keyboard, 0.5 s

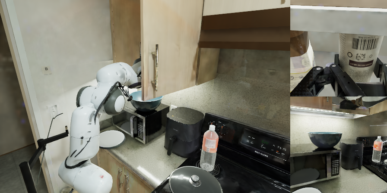R 156 125 1205, 77 -26 59, -61 0 79, 54. Camera 858, 0 33 94, 100 0 0

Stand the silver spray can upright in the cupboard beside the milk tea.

> x40
